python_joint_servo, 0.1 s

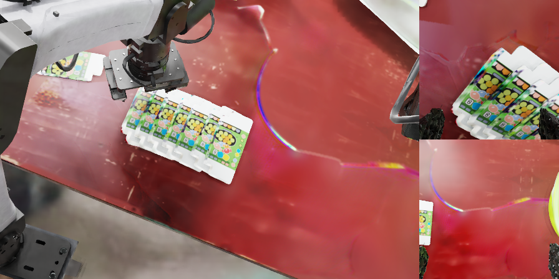R joints -13 77 100 -85 -6 -13, 274 -266 311, 47 0 -88, 2 -100 1, 94. L joints -23 105 75 -61 -3 -58, 303 107 61, 0 5 -100, 57 -82 -4, 74. Camera -1 -2 705, 37 -3 -93, 30 -94 15
right.servo_j([-0.228, 1.345, 1.737, -1.483, -0.100, -0.225])
right.gripper.move(0.094)
left.servo_j([-0.401, 1.832, 1.303, -1.060, -0.052, -1.016])
left.gripper.move(0.074)

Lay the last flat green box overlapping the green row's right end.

left.servo_j([-0.163, 1.808, 1.234, -0.992, -0.027, -1.291])
left.gripper.move(0.075)
